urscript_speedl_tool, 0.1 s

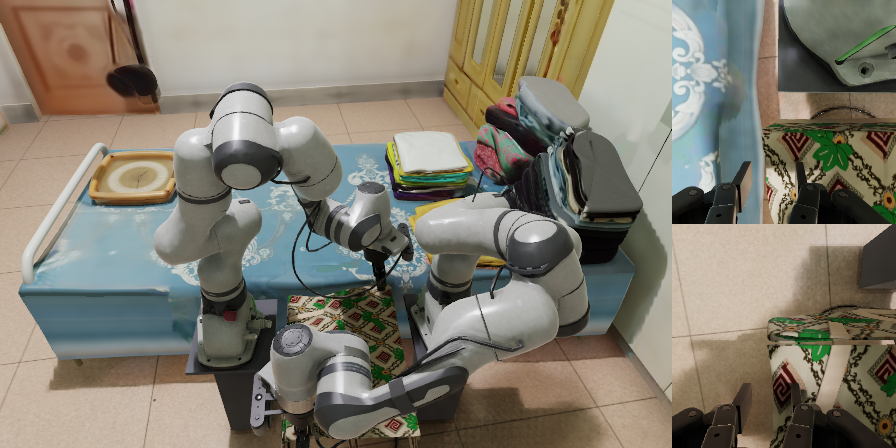R -70 1005 467, 0 100 0, -5 0 100, 37. L 130 1001 917, 14 99 0, 5 -1 -100, 40. Camera 1070, 0 65 76, 100 0 0

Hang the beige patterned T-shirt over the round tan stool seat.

speedl(in_tool([-0.001, -0.017, -0.108, 0.00, 0.00, 0.00]), a=5) # right
rq_move(132) # right
speedl(in_tool([0.020, 0.002, -0.098, -0.05, -0.01, 0.00]), a=5) # left
rq_move(133) # left
